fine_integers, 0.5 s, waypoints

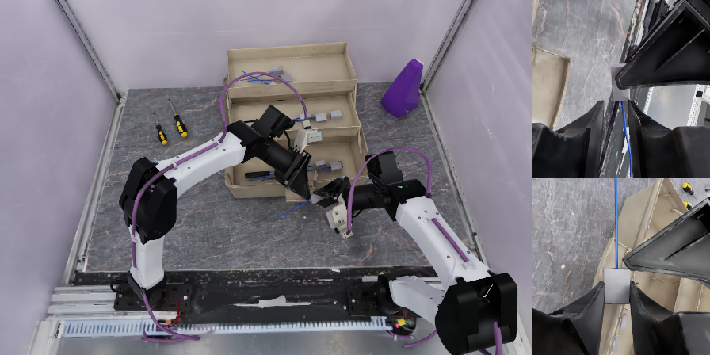R 222 -124 171, 7 87 -49, 62 35 70, 24. L 237 -92 176, -24 -79 -57, -67 -29 69, 21. Camera -166 -18 943, 50 3 -86, 2 -100 -2
22216,-12397,17106,-8694,-23472,-14050,2431,23712,-9178,17607,19703,-9249,1698,2079

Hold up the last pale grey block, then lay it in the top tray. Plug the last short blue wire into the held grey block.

22705,-12895,16837,-9055,-23706,-13905,0,23483,-8028,17827,19937,-9065,1073,2100
